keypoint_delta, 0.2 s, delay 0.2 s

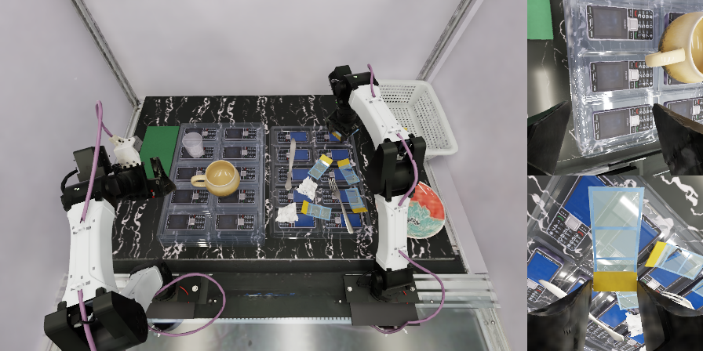R 240 731 592, 25 93 26, 63 4 -77, 43. L -305 675 366, 27 71 65, 95 -32 -5, 84. Camera 856, -1 86 51, 100 2 0

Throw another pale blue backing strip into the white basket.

R502497501504498499497498507 L500500500
